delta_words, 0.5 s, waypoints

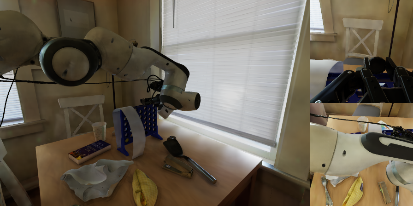R -62 188 872, -71 13 69, 70 -1 71, 31. Camera 461, 0 23 97, 100 1 0

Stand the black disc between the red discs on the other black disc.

R right 6 down 7 away 7 cw 1 tipleft 1 close 31
